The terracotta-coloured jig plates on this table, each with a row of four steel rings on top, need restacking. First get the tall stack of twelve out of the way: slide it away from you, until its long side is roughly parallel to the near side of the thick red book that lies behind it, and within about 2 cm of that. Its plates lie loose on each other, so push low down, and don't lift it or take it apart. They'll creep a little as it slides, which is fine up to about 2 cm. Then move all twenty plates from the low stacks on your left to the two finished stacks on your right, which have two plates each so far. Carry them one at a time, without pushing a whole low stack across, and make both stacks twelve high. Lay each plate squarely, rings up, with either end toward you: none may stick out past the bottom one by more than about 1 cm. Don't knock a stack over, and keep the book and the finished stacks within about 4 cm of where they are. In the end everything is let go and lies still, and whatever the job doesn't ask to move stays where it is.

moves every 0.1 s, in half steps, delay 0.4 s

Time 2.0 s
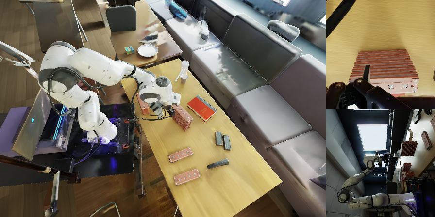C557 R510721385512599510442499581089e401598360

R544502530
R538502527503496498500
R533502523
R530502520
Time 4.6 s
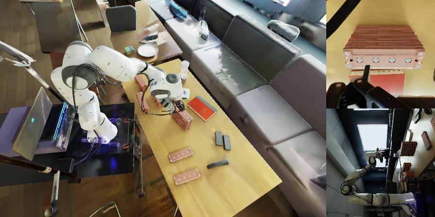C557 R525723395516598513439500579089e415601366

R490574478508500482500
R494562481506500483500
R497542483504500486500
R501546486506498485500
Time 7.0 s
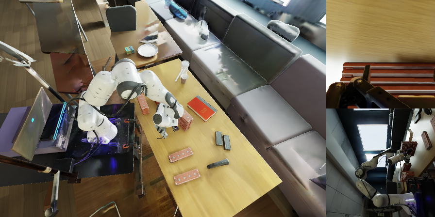C557 R526786390539587531438500578089e456630376

R512524500
R510520506
R507516505502506503500
R511512503504506503500
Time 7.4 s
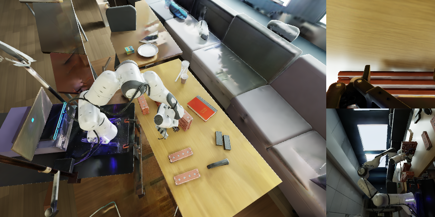C557 R527791391540586531437501578089e458635380

R513512502503506501500e499516528
R513510502e499514530
R506508503
R502506503
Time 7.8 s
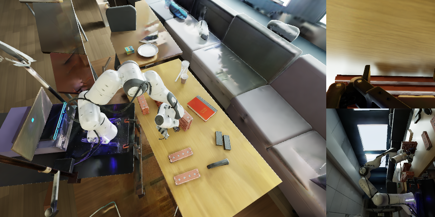C557 R529794393540587531437501578089e459638384

hold
R501500497502504503500
R500500496502504503500
R500500496502504503500
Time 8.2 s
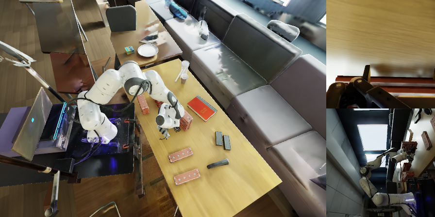C557 R530795393540586530437502578089e459639386

R498500497
hold
hold
R497500502
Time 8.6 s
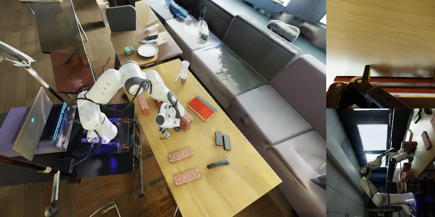C557 R530795393540586530438501579089e459640387

hold
hold
hold
hold
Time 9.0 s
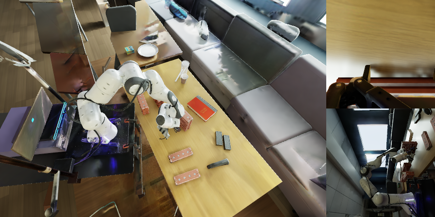C557 R530795393540587530439500579089e459640387

hold
R502500503
R506500506
R510500510
R514500513
R518500515
R519502514
R518504513
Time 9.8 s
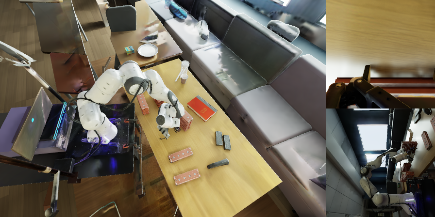C557 R530795393539587530438500579089e459640387

R518504513
R518504513
R519504514
R524504519
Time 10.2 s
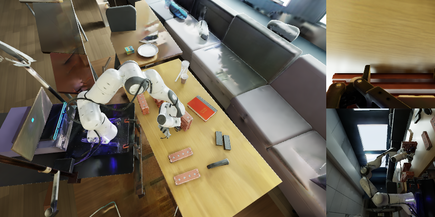C557 R532795395539586531438500579089e459640388

R528504521
R532502525
R536502528
R541502532
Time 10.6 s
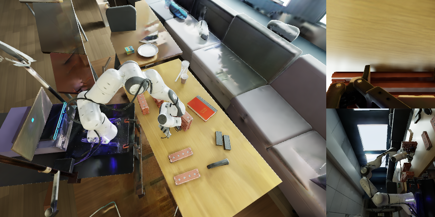C557 R533795395539587531438499579089e459640388

R544502535
R545502537
R545502537
R544502537
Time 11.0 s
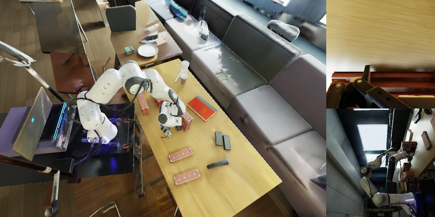C557 R533795395538587530438500579090e459640388

R544502537e507522512
R544502537
R544502537
R544502537
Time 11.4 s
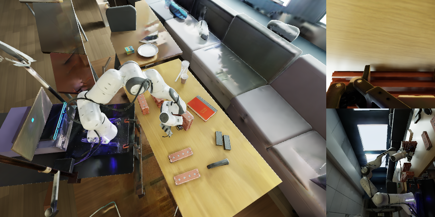C557 R535794397538588530438500578090e459642389

R544502537
R544502537503500496500
R544502537
R542502538
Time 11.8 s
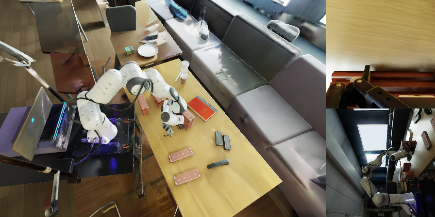C557 R538795399538588530438500579090e459643390

R542502538
R543502540503500496500
R543502540
R543502540
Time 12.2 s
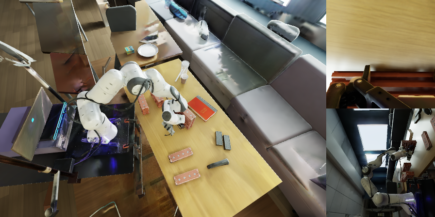C557 R540795400538588530438500578090e460644390

R543502540504500495500
R540502539
R540502539
R540502539503498498500
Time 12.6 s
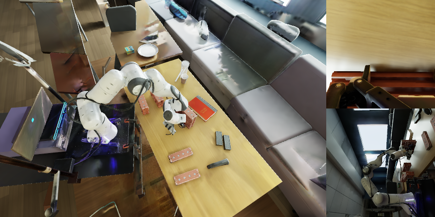C557 R542795402538588530437500578090e460645391

R541502541
R543502540
R543502540
R543502540504500495500
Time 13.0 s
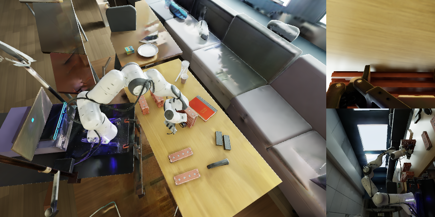C557 R544795403537588530437500577090e460646391

R542500538504500495500
R542500538504500495500
R540500539504502495500
R542500538504502495500
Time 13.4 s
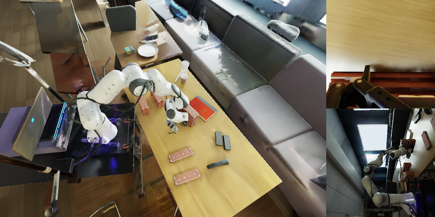C557 R546795405537588530436500577090e461647391

R543500540
R543500540
R543500540
R542500538
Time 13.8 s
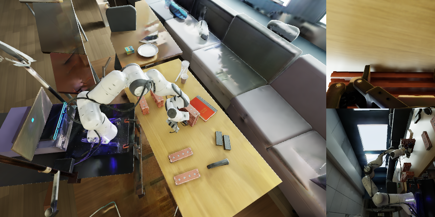C557 R548795407537588531436500576090e461648392

R542500538504500495500
R542500538
R540500539
R540500539
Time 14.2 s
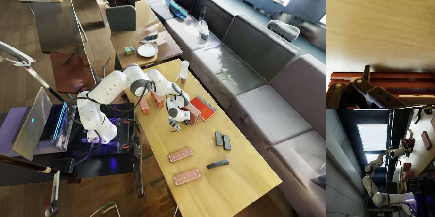C557 R550795409537588531435500576090e462650392

R542500538
R542500538
R542500538
R540500539
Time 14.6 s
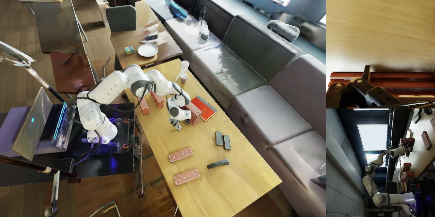C557 R552795410537588531435500576090e462651393

R540500539
R540500539
R540500539
R542500538
